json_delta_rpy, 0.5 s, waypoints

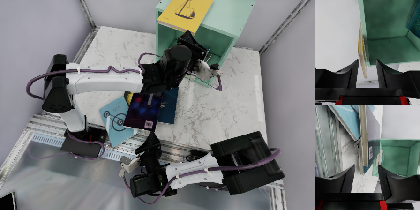R 35 -12 87, 77 55 -31, 36 2 93, 55. L 355 -84 340, 94 -32 -7, -4 10 -99, 41. Camera -93 -68 717, 41 9 -91, 21 -98 0

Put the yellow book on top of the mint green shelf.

{"left": {"position": {"x": -9.9, "y": -13.2, "z": 14.0}, "rotation": {"roll": -5.8, "pitch": -2.0, "yaw": -5.1}}}
